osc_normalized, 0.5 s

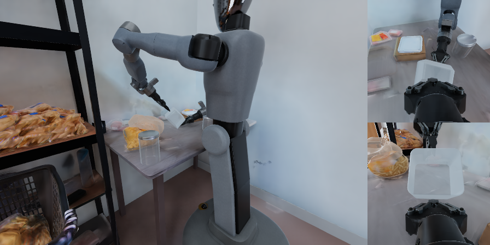R 451 -91 12, 50 75 -43, 83 -56 -1, 0. L 495 -34 131, -22 -64 -74, -95 33 0, 0. Camera -383 712 397, 67 -68 -30, -72 -70 0

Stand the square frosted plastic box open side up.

[-0.073, -0.130, 0.006, 0.000, 0.000, 0.000, 1.00, -0.126, -0.210, 0.050, 0.000, 0.000, 0.000, 1.00]
